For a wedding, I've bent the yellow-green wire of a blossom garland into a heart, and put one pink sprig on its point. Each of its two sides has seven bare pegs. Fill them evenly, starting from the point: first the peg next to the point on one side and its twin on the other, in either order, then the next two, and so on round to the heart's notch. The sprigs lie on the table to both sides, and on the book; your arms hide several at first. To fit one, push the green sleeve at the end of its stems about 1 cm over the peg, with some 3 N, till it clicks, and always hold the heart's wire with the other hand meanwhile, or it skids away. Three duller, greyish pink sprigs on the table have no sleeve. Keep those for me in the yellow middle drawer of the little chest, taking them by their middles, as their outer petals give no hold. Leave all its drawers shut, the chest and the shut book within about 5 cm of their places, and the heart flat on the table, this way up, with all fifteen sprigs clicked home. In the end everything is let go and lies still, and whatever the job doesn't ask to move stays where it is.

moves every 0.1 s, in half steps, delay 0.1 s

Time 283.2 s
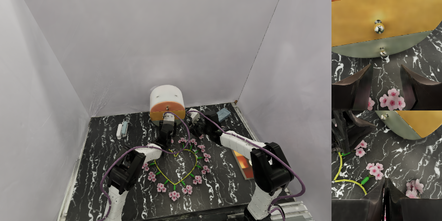C547 R527690390436548561565491575000 L498698403509523597599502490044

R445350610533506556500 L492446561517498493500
R441368595533502541500 L498454538513502495500
R438378587531502531500 L507454523510504494500
R447386573533502523500 L507454517510504494500
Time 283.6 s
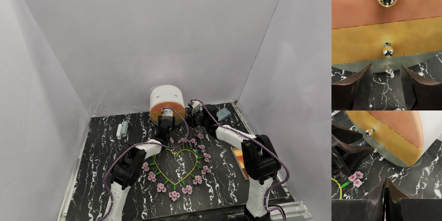C547 R522685404432534565570503572000 L496696410507519598600502493044

R455392559532502520500 L507452517510504494500
R463394543531500518500 L507452517510502494500
R471390535533502517500 L507452517510502494500
R478388532532502515500 L504456516510502494500
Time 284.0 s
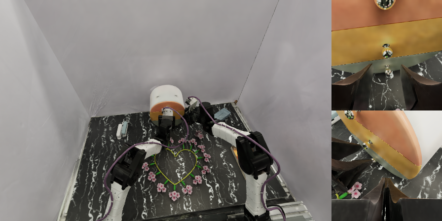C547 R518685408431533565570505572000 L496695411507519598600502492044

R480388532532502515500 L501472508507502497500
R480388532532502515500 L499486503
R480390532532502515500 L501488502
R483396528531502513500 L503488501
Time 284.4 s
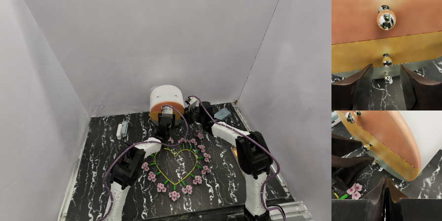C547 R517683409431531565570505572000 L496692412508517598600501492044

R487420520526502511500 L503488501
R494446513518502508500 L502488499
R498464507510502504500 L502490499
R501476504506502504500 L502492499
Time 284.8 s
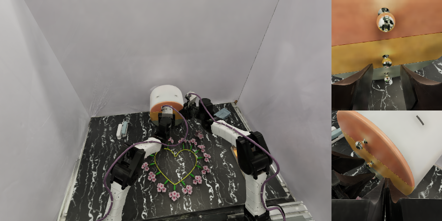C547 R515674412430521568570501572000 L497692412508516598600500491044

R503482501 L502494499
R502488499 L501496497
R503492497
R503494497
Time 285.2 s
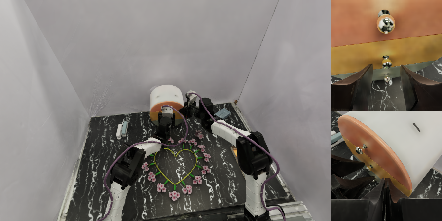C547 R515673413430519569570501571000 L497691413508515598600500491044

R503494497
R503494497
R501494497
R501496497
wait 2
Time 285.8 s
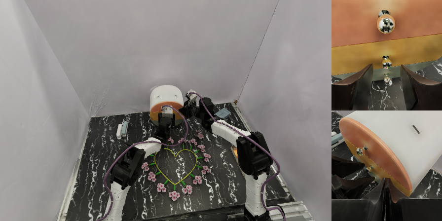C547 R515672413430518569570500571000 L497691413508515598600500491044

R502506499
R502506499
R502506499
R496508506 L500498504
R492510512 L499498509
R488512518 L501498508
R484514524 L503498507
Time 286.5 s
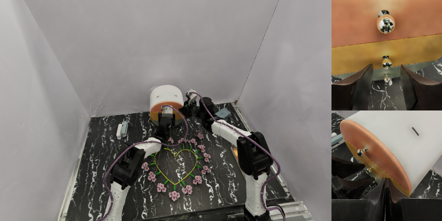C547 R515670413430517569570500571000 L497691413508515598600500491044

R487528520 L501498508
R486546514491500495500 L501498508
R489564511487500494500 L501498508
R488568509486500493500 L500500506
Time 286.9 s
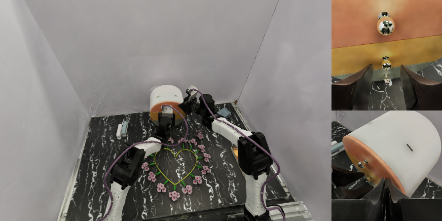C547 R514664415430513570570498571000 L497690413509514599600500491044

R490564508487500494500 L499508503
R490560508489500494500 L498516501
R492554507490498496500 L498518501496500501460
R495536504492498497500 L498516501496500501460
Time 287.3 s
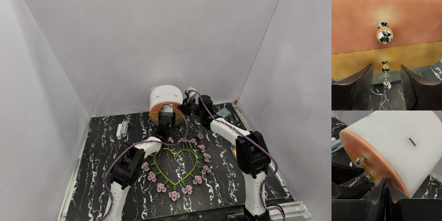C547 R513669415430516570570499571000 L497689413509513599600499491037

R499510503 L498516501496500501470
R500490500 L500516500496500500486
R500482500 L500514500496500500486
R500488500 L500514500498500501486
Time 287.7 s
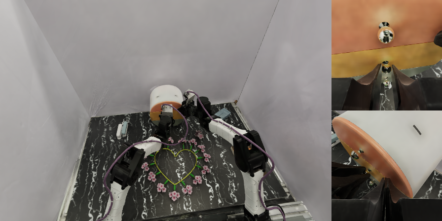C547 R513674416430520569570501571000 L497689414509513599600500491015

R502490499 L500514500
R502488499 L500514500
R502490499 L500514500
R502490499 L500514500
R502490499 L500512500
R502490499 L500512500
R502490499 L500514485
R502490499 L502514471
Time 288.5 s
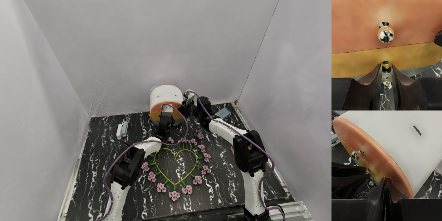C547 R513674416430520569570501571000 L497689414509513599600500491015

R502490499 L500514452
R500492500 L503516436
R500492500 L501516409491500504490
R499492498 L503518389489498504490
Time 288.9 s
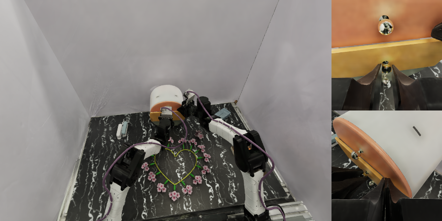C547 R513674416430520569570501571000 L497689410510509599600498490015

R500494500 L504518376489498504490
R499494498 L505518371489496504490
R499496498 L506518379489496504490
R499496498 L504518386491496504490
